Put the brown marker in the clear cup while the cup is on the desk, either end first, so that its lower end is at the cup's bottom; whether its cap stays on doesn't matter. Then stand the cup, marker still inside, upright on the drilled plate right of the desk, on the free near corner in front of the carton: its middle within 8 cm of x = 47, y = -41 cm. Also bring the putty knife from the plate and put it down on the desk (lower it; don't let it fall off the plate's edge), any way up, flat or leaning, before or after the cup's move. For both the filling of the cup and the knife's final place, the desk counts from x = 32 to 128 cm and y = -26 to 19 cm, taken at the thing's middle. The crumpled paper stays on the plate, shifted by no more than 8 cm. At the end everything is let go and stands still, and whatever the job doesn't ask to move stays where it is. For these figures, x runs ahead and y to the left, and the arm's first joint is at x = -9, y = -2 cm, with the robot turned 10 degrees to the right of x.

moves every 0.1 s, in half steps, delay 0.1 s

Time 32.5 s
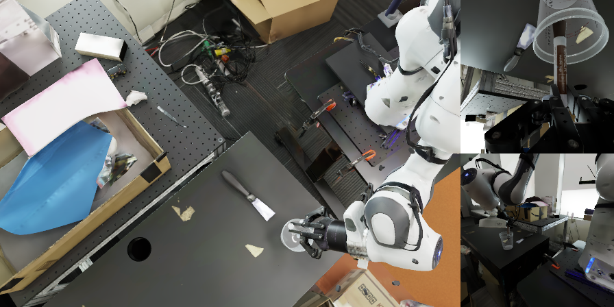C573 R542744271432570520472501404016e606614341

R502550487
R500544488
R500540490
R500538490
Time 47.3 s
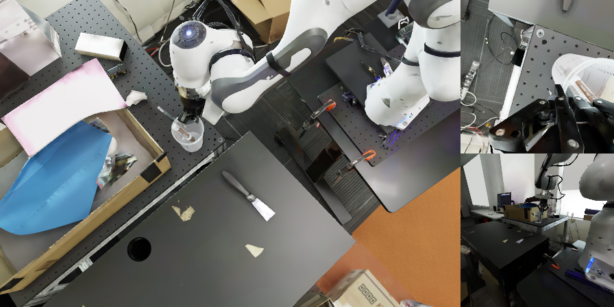C573 R475736348496599489447489416005e584618369

R472516513505498505496
R474512511505498505496
R477508508505498505496
R477506506505498505496
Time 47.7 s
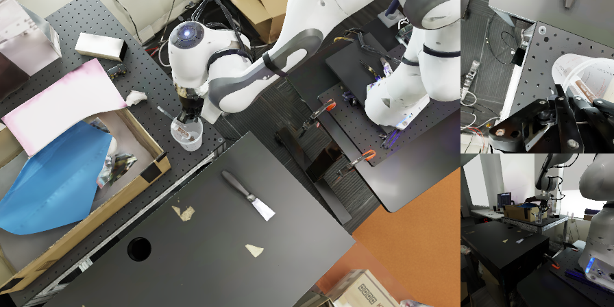C573 R475738349497599489447489416005e583619369

R479506506505498505496
R479506506505498505496
R483506505
R486504503
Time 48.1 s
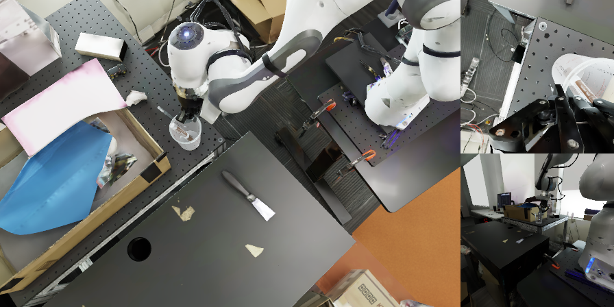C573 R473738349495599491449489415005e582619369

R492502501
hold
hold
hold
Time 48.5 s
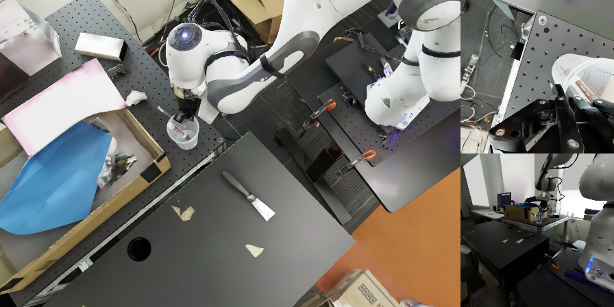C573 R472738350494599491449489415005e581620369

hold
hold
hold
hold
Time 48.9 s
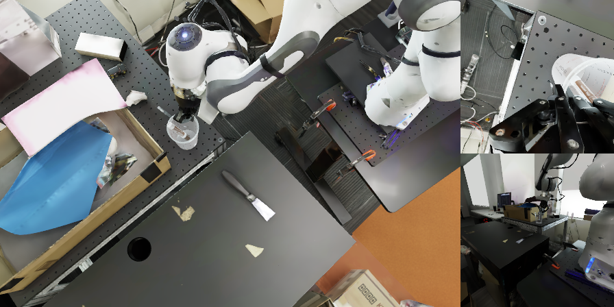C573 R472738350494599491448489415005e581620369

hold
hold
hold
R504502497500500500530
R504500497500500500530
